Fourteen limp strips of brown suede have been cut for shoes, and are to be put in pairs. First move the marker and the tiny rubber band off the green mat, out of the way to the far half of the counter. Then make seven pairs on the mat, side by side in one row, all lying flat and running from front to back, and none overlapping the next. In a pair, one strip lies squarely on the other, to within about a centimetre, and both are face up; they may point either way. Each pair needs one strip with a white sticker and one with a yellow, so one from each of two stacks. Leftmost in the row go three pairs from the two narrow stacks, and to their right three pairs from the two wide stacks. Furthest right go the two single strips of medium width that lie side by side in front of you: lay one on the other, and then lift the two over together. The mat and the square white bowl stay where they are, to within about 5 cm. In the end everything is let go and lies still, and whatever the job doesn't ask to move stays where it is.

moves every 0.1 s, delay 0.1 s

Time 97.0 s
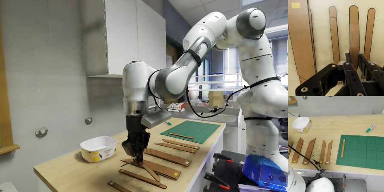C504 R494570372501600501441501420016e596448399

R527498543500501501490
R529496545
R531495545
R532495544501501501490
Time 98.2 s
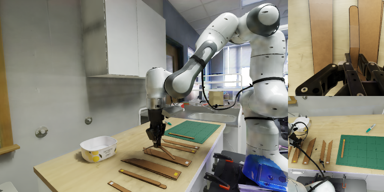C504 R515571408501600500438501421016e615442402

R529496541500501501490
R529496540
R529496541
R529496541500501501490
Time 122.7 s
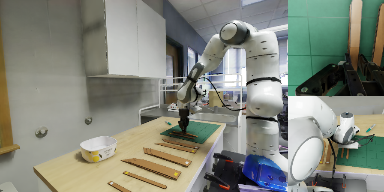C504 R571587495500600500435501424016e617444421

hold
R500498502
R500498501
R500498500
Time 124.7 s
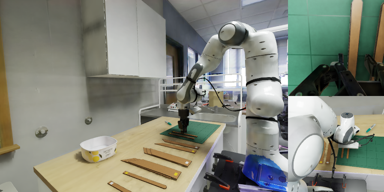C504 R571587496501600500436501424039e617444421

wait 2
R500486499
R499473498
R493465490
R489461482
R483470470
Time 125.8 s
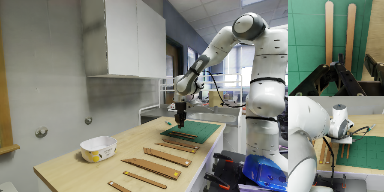C504 R562574485499600499436498423039e626442413

R479502455
R478502455
R478502456503501499500
R478502457
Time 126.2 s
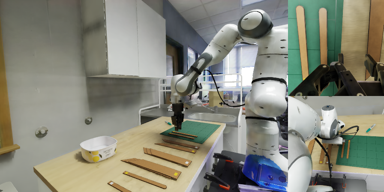C504 R554574473500600498437499423039e627441410

R478502457503500500500
R477502457
R477502457
R476502457
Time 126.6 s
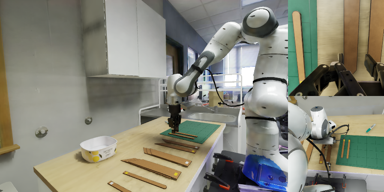C504 R547574460501600499438500422039e627441408

R476502456502501500500
R476503457
R475503456
R474503456501501501500
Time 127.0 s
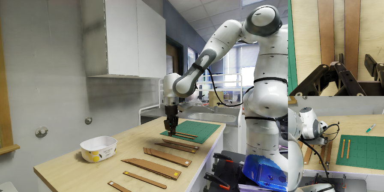C504 R539574448501600500439501421039e626441406

R474504457
R472504458
R470504458
R468505459501501500500
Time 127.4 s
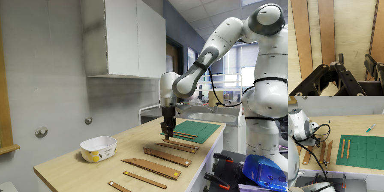C504 R533573435500600500440500420039e625441405

R467507459
R467508458
R468509458
R468509458
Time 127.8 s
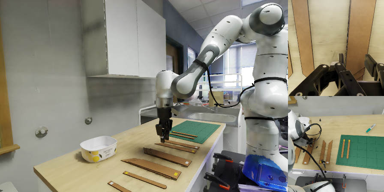C504 R525573424500600501441501419039e622441404

R468509457500501499500
R468508457
R468508456
R468509456
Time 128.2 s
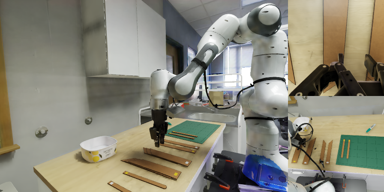C504 R517573412499600501442500419039e616442403

R469509457
R469509456500501498500
R468509456
R468509457
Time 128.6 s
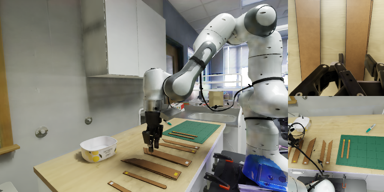C504 R509572399499600500442500419039e610443402

R468510457
R468510458
R468511459
R468511458
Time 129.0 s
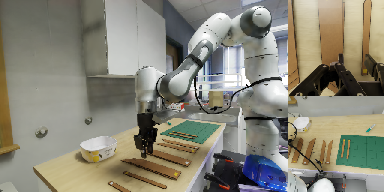C504 R501572387499600499442499418039e603446401

R467511457
R468511458
R468514459
R469518461
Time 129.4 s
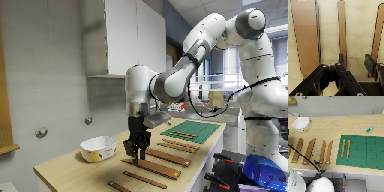C504 R493572375500600499442499418039e596449399

R473525466
R476530470
R482527480
R486529486
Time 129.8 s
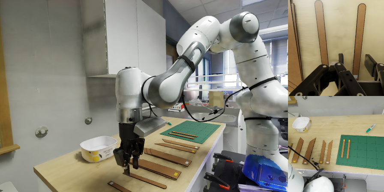C504 R487576366500600500442500418039e588453397

R489529490
R491525492
R492525493
R492524493
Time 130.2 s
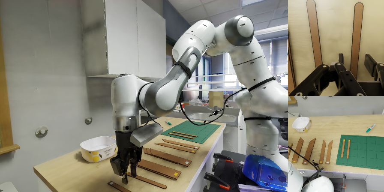C504 R486581364502600500442501418039e583456396

R492523494
R492520495
R493519495
R493518495
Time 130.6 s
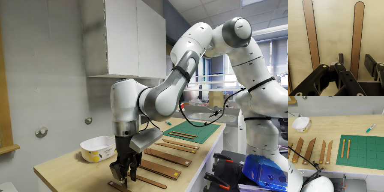C504 R486585364503600500442501418039e581457396

R493518496501501503500
R493518496
R494518496
R495516496
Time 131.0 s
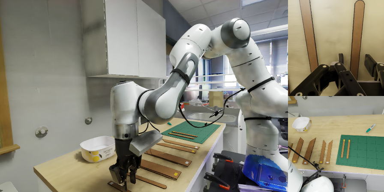C504 R485587364502600500442501418039e580458396

R495514497
R495512497
R495511497
R495511497
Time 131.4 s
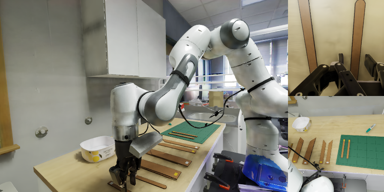C504 R485588363502600500443501418039e579459396

R495511497
R497510497
R498507497
R499503498
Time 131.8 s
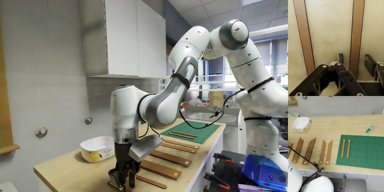C504 R484590363500600501442501419039e578460396

hold
R499498501
R499498501
R500498501
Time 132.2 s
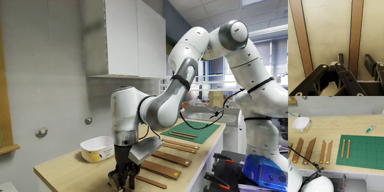C504 R484591363500600501441501419039e578460396

hold
hold
hold
R501499500500500499461
R501499500500500499461
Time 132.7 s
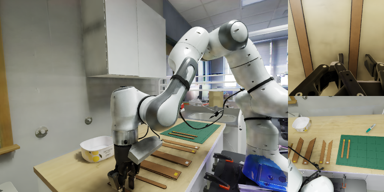C504 R484591363500600501441500419038e578460396

R501499500500500499464
R502499500500500499473
R502500500500500499482
R502500500500500499484
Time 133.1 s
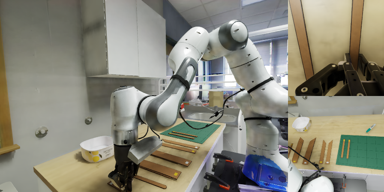C504 R483591363500600501441500419016e578460396

R502500500500500499484
R502500500500500499484
hold
hold
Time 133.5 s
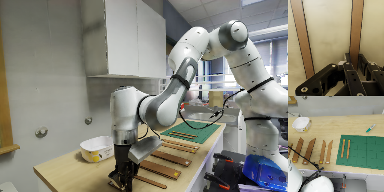C504 R484591363500600501441501419016e578460396

hold
hold
R500488499
R500477499
R501465501
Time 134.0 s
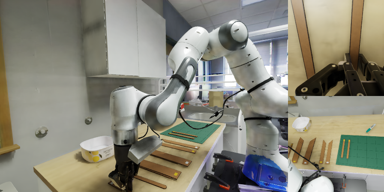C504 R484590363501600501441502419016e578460396

R503457502
R509456509
R514458515
R514472514
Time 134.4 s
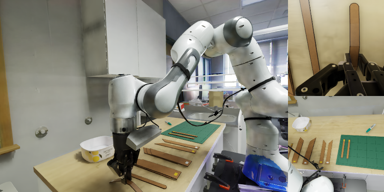C504 R484580364501600502441502420016e582457396

R513484511
R512495506
R510500503
R508500502
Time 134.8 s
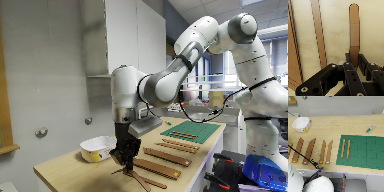C504 R485574366501600502441502420016e587454397

R507499502
R505498502
R503498502
hold
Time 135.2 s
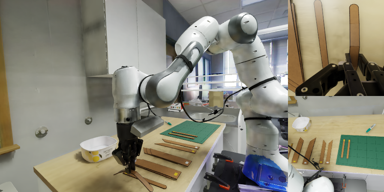C504 R487574367502600501441502419016e587453397

hold
R498500499
R498501499
R498501499
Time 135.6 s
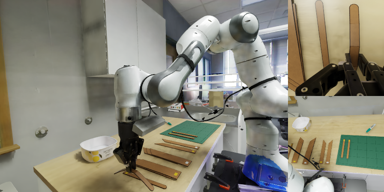C504 R487574367501600501441501419016e589452397

R498501499
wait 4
R506501511
R513500522
R521500534
R527497541500501500490
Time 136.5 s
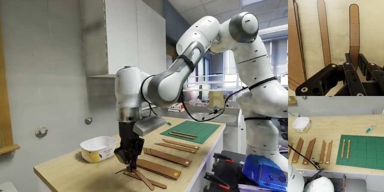C504 R488575369501600500441501419016e589452398

R531495544
R533494545
R534493543501501501490
R534494543
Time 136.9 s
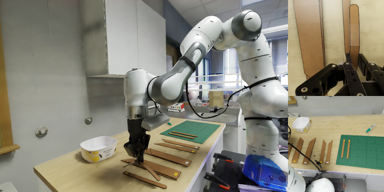C504 R495575381502600500440501420016e595449401

R534494543
R533494542501501501490
R533494542
R533494542
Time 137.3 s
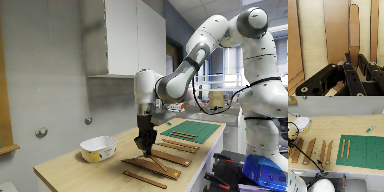C504 R504574394502600501439502420016e603446402

R532494541500501502490
R532494541
R532494541
R531494540
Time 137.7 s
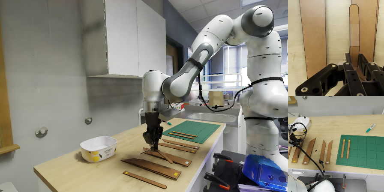C504 R512574406501600500438501421016e610443403

R531494541500501501490
R530494541
R529495540
R529495540
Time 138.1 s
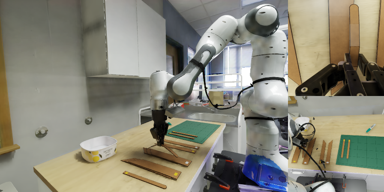C504 R520574418502600500438501422016e617442404

R530495540
R529495539500501501490
R529494540
R529494541
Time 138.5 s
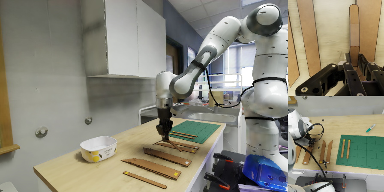C504 R528573430502600500437501423016e622441404

R529495540
R529495541502500501490
R530495542
R529495542
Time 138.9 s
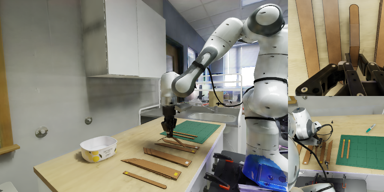C504 R536573442501600499435500424016e626441405

R529495543
R529495543502500500490
R529496543
R529496543
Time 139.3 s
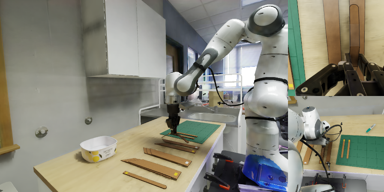C504 R544572454500600499435500424016e629441406

R530496543
R529496542
R529495543
R528495544
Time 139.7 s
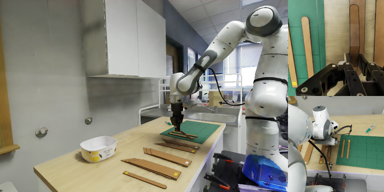C504 R553572466500600499434500425016e631441407

R527494545
R526494547
R526494548
R526496548
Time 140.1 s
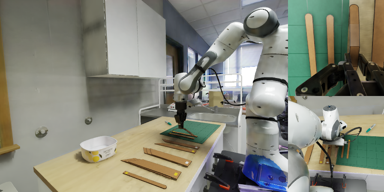C504 R561571477499600499434499425016e632441408

R527498549
R527499551501498497490
R527500551501498497490
R527504550500499497490
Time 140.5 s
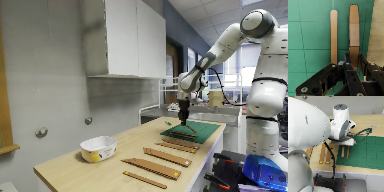C504 R569570488497600500435499424016e632441410

R526507549500499497490
R521519542500499497490
R515527534500499497490
R508526525500499497490
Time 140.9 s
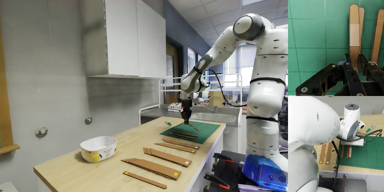C504 R577572499498600500435499424016e629442414

R503527518
R500524515
R499522513
R499516512
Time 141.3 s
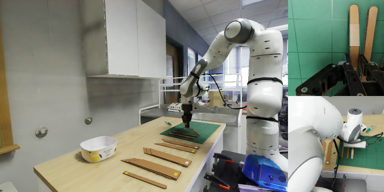C504 R578580502499600500435499424016e623443419

R499514511
R498512510
R498511510
R497511509
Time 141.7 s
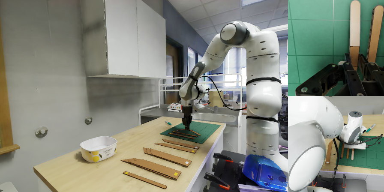C504 R579584502499600500435499424016e620444422

R497509509
R497509509
R497510508
R497508508
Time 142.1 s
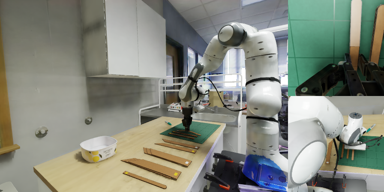C504 R579586502500600500435500424016e618445423

R497506508
R497504508
R496502508
R496502507
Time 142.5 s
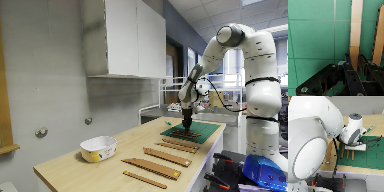C504 R579588503500600500435500424016e616445424

R497501505
R498501503
hold
hold
